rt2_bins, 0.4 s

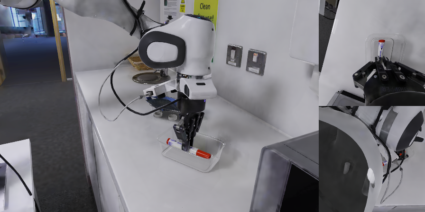R 580 -314 39, -4 -1 -100, 89 46 -4, 18. Camera 240 -804 417, 42 82 -40, 89 -45 0

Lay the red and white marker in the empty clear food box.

0 128 128 123 129 128 128 255
